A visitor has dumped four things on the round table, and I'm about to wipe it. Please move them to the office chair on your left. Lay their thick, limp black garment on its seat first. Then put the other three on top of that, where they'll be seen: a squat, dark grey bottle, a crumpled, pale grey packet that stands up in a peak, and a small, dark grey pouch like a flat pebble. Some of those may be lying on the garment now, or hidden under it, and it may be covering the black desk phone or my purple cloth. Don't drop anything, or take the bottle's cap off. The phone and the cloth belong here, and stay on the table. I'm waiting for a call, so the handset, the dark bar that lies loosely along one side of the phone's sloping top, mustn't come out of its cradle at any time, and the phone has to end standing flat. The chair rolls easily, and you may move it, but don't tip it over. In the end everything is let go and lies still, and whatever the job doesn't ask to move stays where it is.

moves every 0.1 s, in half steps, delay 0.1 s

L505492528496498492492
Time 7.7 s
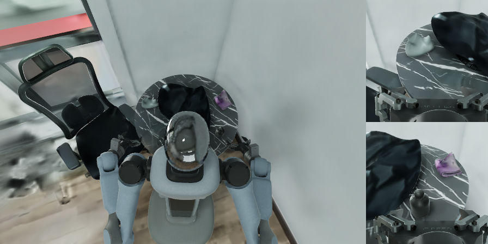C561 R590780375477557579596502526103e590733228 L431781383527557577595498469104e437747238

L509486557490496484492
L512480570493498484493e284412543
L512498557484500484489e291396562
L512498560484498484491
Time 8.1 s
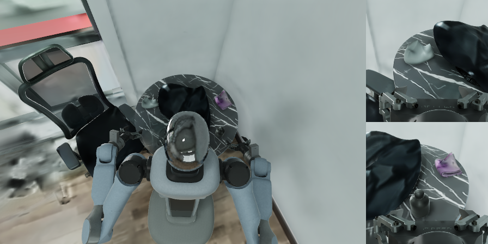C561 R590780375477557579596502526103e590733228 L433777394532557576595485471095e413740246

L507494560487496487493
L509488565490496484489e411462590
L508488569489496483491e422464596
L504488566490498484493
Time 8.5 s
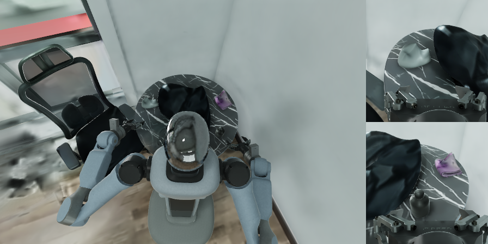C561 R590780375477557579596502526103e590733228 L436775407538559571592470476083e390730263

L504488566490496484489
L506488570489494483490e447458594
L508486569490496484493e444432594
L505492569490496484488
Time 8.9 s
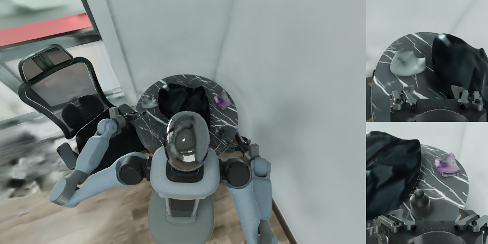C561 R590780375477557579596502526103e590733228 L440772420545559567588456481071e379724282

L508498569488494480490
L506496568489494483493e465392604
L508498569490496487495e482446590
L503500571494496492500
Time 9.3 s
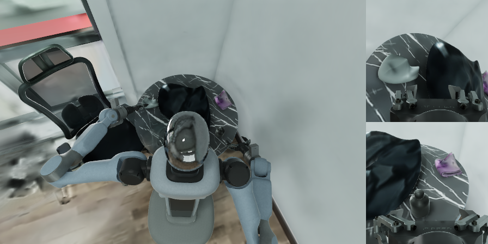C561 R590780375477557579596502526103e590733228 L443771433551558564581442487060e372712301

L519500568495496488500
L525496570498496490500e529574558
L523502572498496493500e526550566
L527508564496498492500
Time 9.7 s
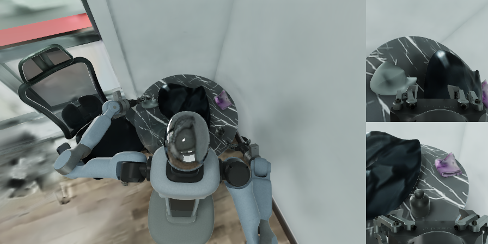C561 R590780375477557579596502526103e590733228 L448772446554557562577437491058e377724313

L528516563496498492500
L528520560495498493500
L529522553495498493500e522512558
L513512537e502484538
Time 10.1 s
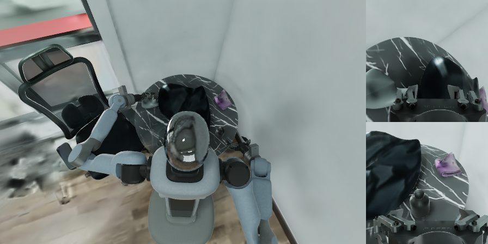C561 R590780375477557579596502526103e590733228 L455776457557556561573432494058e384734324

L507510529498498499500
L507508529498498499500
L517510527498498496500
L510512522e499482526
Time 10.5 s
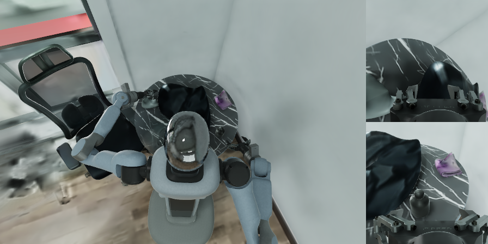C561 R590780375477557579596502526103e590733228 L459778464557555561572430495058e385733332

L507510519e494470523
L500506516498500499500
L503502513
L504504511
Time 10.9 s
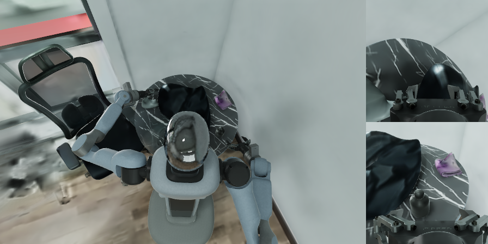C561 R590780375477557579596502526103e590733228 L460779466558555560571429496058e386731335

L507504511e496476517
L505504512e493470518
L498504509499498502500
L498500506
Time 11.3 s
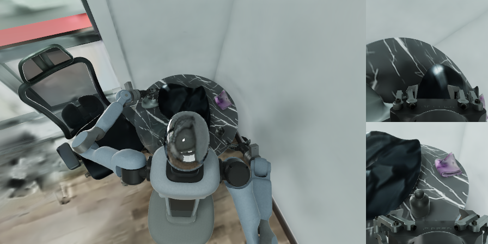C561 R590780375477557579596502526103e590733228 L462780468558555560570429496058e386728338

hold
hold
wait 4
L513522516
L528542532
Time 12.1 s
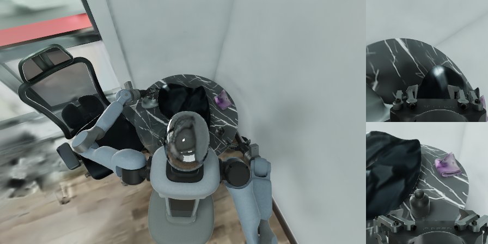C561 R590780375477557579596502526103e590733228 L462781469558555560570429497058e386728339

L525536521
L515524520
L512522526e512490529
L528526526e516490534
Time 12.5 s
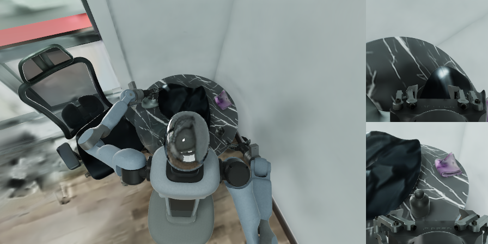C561 R590780375477557579596502526103e590733228 L466787474558555560570429497058e391732344

L521526525
L514500514500500500485
L508482499500500500485
L504466495501500498475
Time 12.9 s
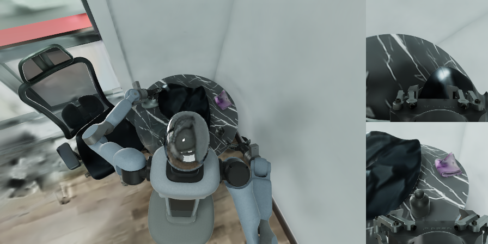C561 R590780375477557579596502526103e590733228 L471790477558555560570429497050e394731349

L505462494501500498483e483470499
L508464494502500501474e485468503
L512468495502500501482
L512480495500502500475
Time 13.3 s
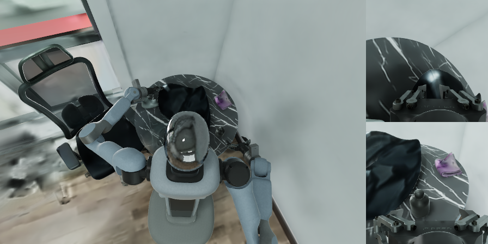C561 R590780375477557579596502526103e590733228 L472783477558555561570429498021e392727349

L503494497500502500484
L496498499500500500493
L496500499
L494500500
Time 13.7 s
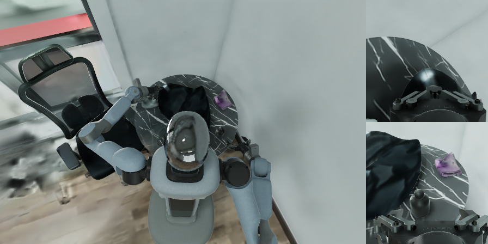C561 R590780375477557579596502526103e590733228 L474782476559554560570428497000e391727349

L496500499
hold
hold
hold
hold
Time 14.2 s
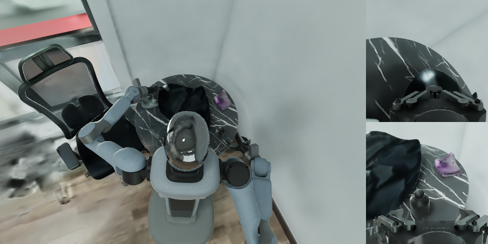C561 R590780375477557579596502526103e590733228 L473782476558555560570429497000e391726349

L482496490501506493540
L464492480501514483540
L450516494500512482540
L457540508499510483540
L492544516498506490529e520498529
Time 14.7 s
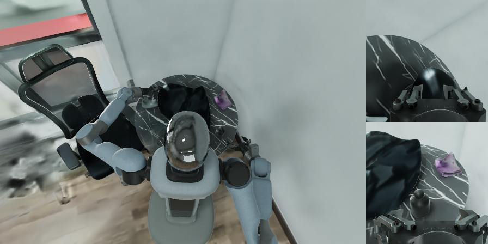C561 R590780375477557579596502526103e590733228 L468781474570546555561421490045e390726347

L510538522498500496517e520492535
L529516524501502498505
L527512520
L520510517
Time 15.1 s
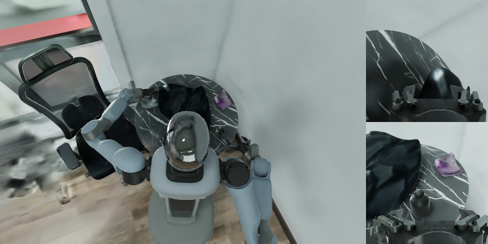C561 R590780375477557579596502526103e590733228 L471788477572544553558419489068e394726353

L512504510
L511504509e504482517
L511506509e503478518
L511504509
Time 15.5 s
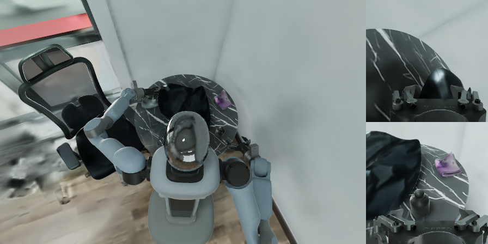C561 R590780375477557579596502526103e590733228 L473790479572544553557419490068e396725356

L512502510
L512502507
L512502507
L509504508e506484515
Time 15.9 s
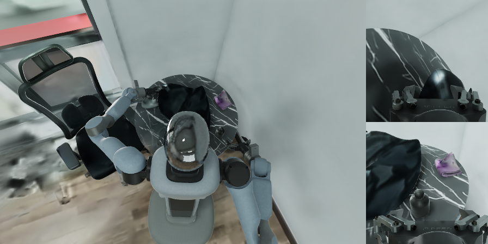C561 R590780375477557579596502526103e590733228 L475790481572544553558419490068e397724358

L508502506e503482513
L503500503
L503498503
hold
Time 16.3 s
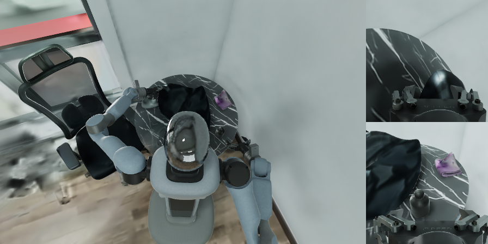C561 R590780375477557579596502526103e590733228 L476791481572545553558419489068e398723359

L504498501
L504498501
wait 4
L500492497500500500481
L501484493500500500481
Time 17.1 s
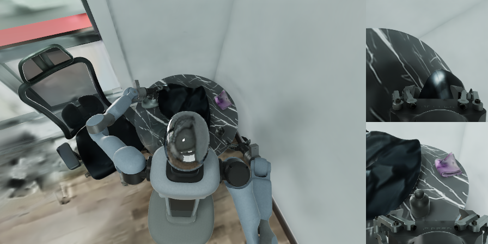C561 R590780375477557579596502526103e590733228 L476791481572544553558419489064e397722359

L501478490500500500467
L501474490502498501477
L502474491502500501468e484474494
L505472488500502500478e484472497
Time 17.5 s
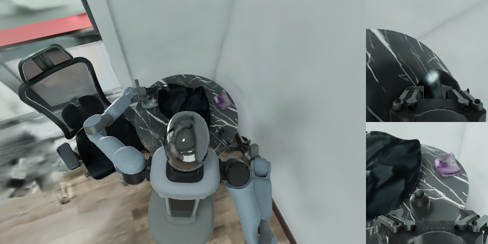C561 R590780375477557579596502526103e590733228 L477787480572545553558419490030e395721358

L501484493500500500474
L498496496500500500484
L498504496499500502494
L497504497
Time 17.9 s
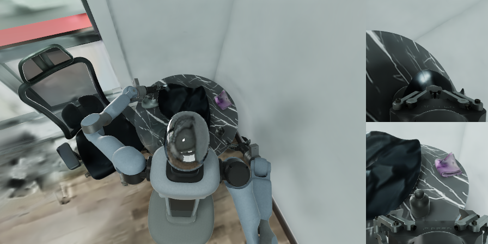C561 R590780375477557579596502526103e590733228 L477784479572544553558419489000e394718358

L497502497
hold
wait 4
L481508489499492510514
L462514476499486523512
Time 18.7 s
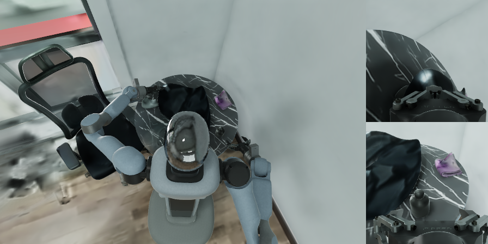C561 R590780375477557579596502526103e590733228 L475785478569547555561421492002e392717356

L460512467498486527522
L471508463498486524515
L473506470499486523521
L476508472499488520515
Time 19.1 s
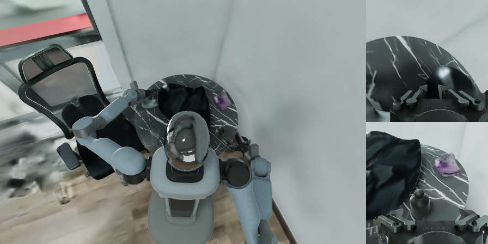C561 R590780375477557579596502526103e590733228 L465788473553559561574433500024e387714350

L487504481500492516509
L498508496501496508500
L506512505
L506516508
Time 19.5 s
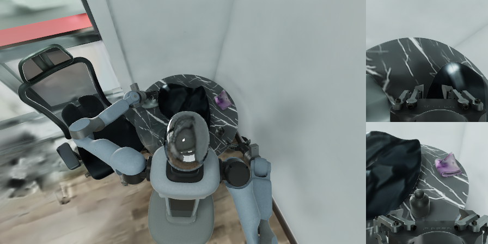C561 R590780375477557579596502526103e590733228 L463790471544563564580440504036e385712348

L505516509
L505514509
L505510509
L505512509
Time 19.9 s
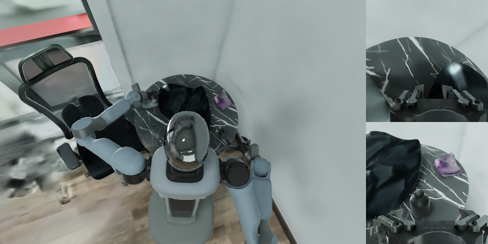C561 R590780375477557579596502526103e590733228 L463792472544563564580440505036e387713350

L506512508
L506510505
L503506503499500502465
L502502501499500502465
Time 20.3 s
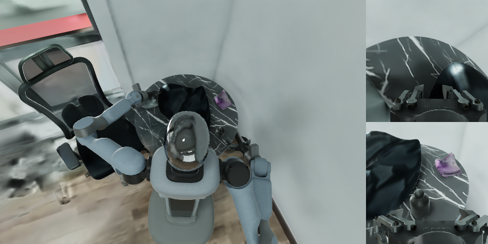C561 R590780375477557579596502526103e590733228 L464793473544564563580440505030e388714351

L502500501500500500476
L503498503500500500495
hold
hold
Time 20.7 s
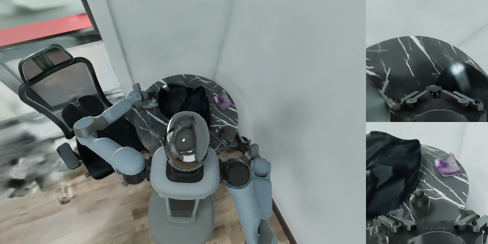C561 R590780375477557579596502526103e590733228 L464794473543564563580441505000e388714351

hold
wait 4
L495474478501506490531
L489450457503512481531
L485468443504510480540
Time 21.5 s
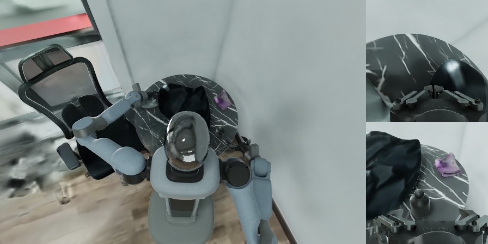C561 R590780375477557579596502526103e590733228 L464790470549562562578437502014e386713349

L504502430501512480531
L512518442500510487520
L504524451501506490528
L513528443502508486522
